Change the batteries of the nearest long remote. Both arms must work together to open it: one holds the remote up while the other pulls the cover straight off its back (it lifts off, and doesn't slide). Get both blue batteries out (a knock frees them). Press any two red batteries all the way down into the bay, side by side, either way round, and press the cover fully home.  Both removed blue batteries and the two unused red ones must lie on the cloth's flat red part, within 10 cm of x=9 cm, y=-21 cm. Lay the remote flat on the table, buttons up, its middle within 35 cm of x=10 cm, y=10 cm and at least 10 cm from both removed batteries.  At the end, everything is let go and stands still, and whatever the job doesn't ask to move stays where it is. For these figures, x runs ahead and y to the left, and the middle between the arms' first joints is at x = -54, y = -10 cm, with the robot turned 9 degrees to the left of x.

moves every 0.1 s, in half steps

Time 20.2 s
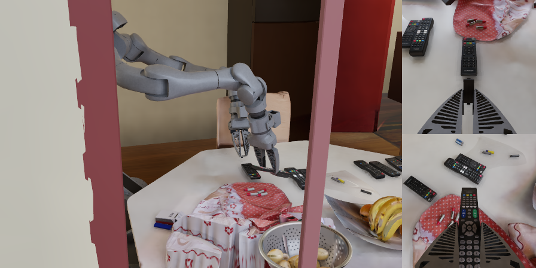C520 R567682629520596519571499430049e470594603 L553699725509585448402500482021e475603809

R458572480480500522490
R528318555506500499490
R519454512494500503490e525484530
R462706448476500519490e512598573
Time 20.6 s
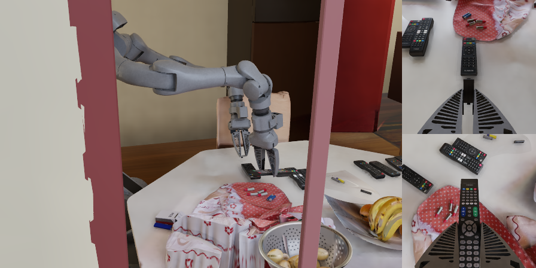C520 R566683627513599510571497430048e476592609 L553699725509585448402500482021e475604809

R468574497493500515490 L502506482
R525308564516498494490 L506512461
R551298547512500485490 L508520461
R523422510503502492490 L507526469498498498500
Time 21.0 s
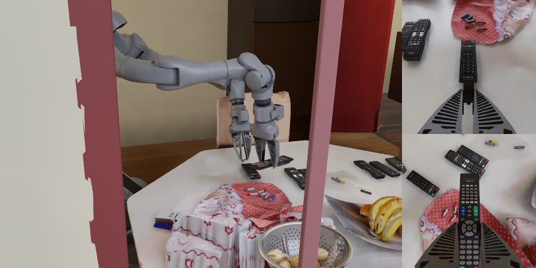C520 R568668633514598513572499430048e478589611 L554702719510585448402500482021e477606806

R496496500 L504522481
L495522490
Re499482494 L494518497
R496502502e499480494 L492516499
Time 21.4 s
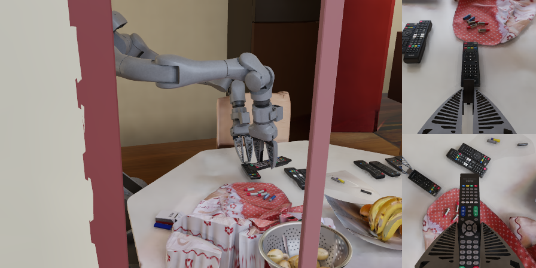C520 R567668633513598513571500430048e478588611 L555703716511584448402501482021e478607804

R508490495 L492512499
L492512501
R498504500 L492512501500500502514
R498504502 L492512503500500502510
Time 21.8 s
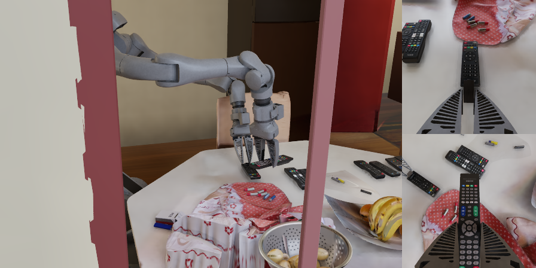C520 R567667633513598513571500430048e478587611 L555704716511585448402501482025e478607804

L492508501500500502505
L494504501
hold
hold
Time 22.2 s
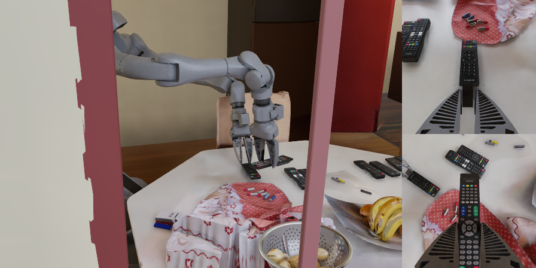C520 R567668633513598513571500430048e478586611 L554705716510585448402501482030e477607804

L498494504
L497486510
L496466521500500500505
L495450527500500500505
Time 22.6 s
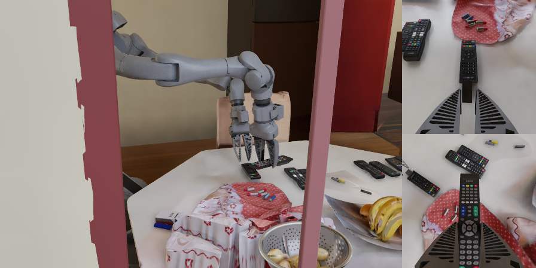C520 R567668633513598513571500430048e478586611 L553701719510585448402500482033e476606806

L498464518
Re500490496 L505480506
Re500490496 L508486497
R506494497 L508486495
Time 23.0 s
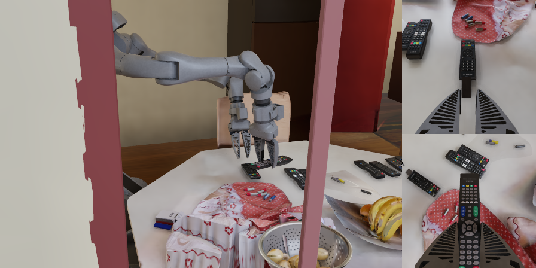C520 R567668633513598513571500430048e478585610 L552700721509585449402500482034e475605808

L508486495
L508486495
L504490498
L502494500
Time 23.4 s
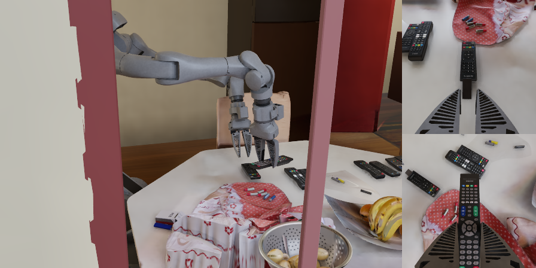C520 R567668633513598513571500430048e478585610 L553698721510585448402500482034e476604808

hold
hold
hold
hold
hold
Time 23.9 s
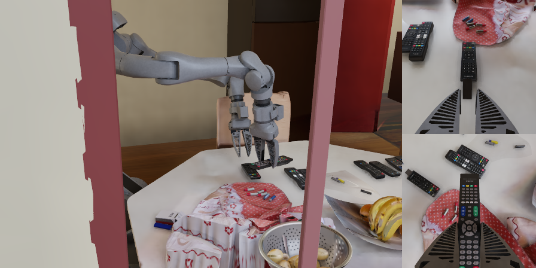C520 R567668633513598513571500430048e477585610 L553698721510585448402500482034e475604808

R482484518512502503490 L492470501491494507534
R466470536525504507490 L482442502483488514534
R469470529523504508490 L481456508487490513518
R469470529523504508490 L473464507488490515500
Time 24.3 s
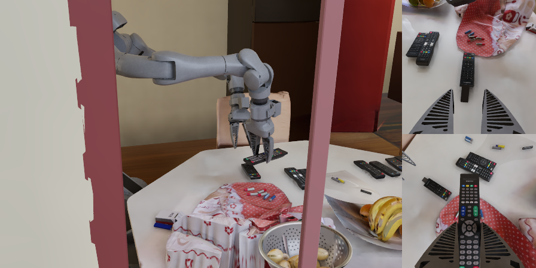C520 R562663639509596527570513429048e475584607 L552686721508580440403491476067e473601812

R462462542529504509490 L470452505482486518500
R471470529523504506490e483484474 L475470509488490515500
R469474531523504506490e481486474 L473474511488490517500
R468462540529504507490 L473454507482486520500
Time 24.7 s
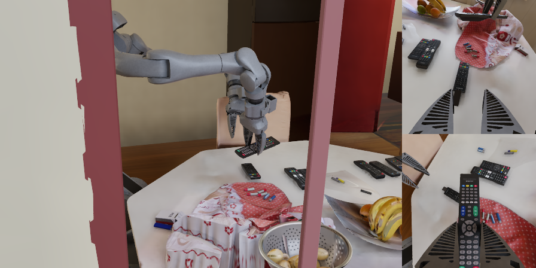C520 R555657647505589544566530432048e472583602 L548674721505572431407478470067e470599815

R475472529523504506490 L479472510488490515500
R471478531523504506490 L477478510488490515500
R461474546529504509490 L475460509482486518500e476486521
R467484530521504510490e482498482 L479480510488490515500e482486516
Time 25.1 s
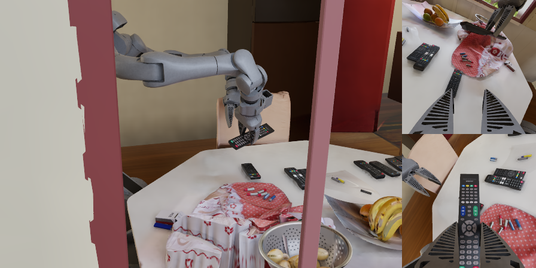C520 R548652655502580560563546437048e469584598 L544664721503564423412465467067e466597819

R465484532523504510490e482500482 L483478514489490513500
R472464541529506507490 L481462510482486518500
R475476531521504506490 L483482512488488515500
R469488531521504508490 L481488512490488517500
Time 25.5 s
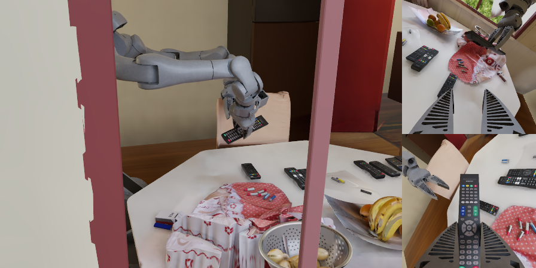C520 R543646662500569573558559444048e465585595 L541655722504555417419453465067e462596821

R463476550529504509490 L481468510482486520500
R469490531521502508490 L483486512488490515500
R469490533523504508490 L483492514488490515500
R465476552531504511490 L481474510482486520500
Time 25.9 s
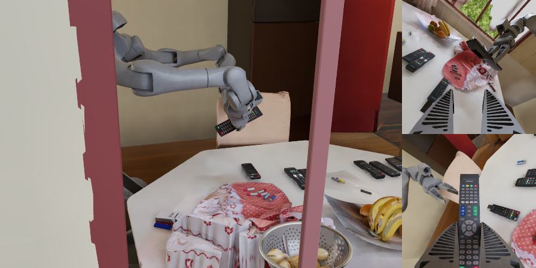C520 R537641671499554584554571455048e461589592 L539646723506544411426441466067e458596824

R471492533521502510490e480512486 L485490512490488517500
R471492535521504508490e476514486 L483494512490490517500
R471472549529506507490 L483474510482486518500
R473486535521502508490 L485492512488488515500
